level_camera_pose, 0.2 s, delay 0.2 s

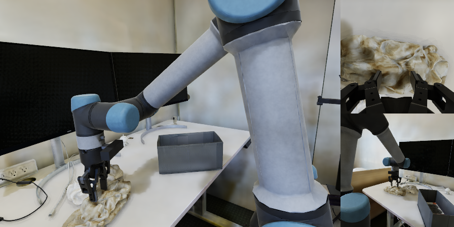R -243 360 512, 0 100 0, -17 0 -98, 50. Camera 441, -1 23 97, 100 5 0
R439590378500600500483500402050

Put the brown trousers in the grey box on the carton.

R439593378500600500482500402050
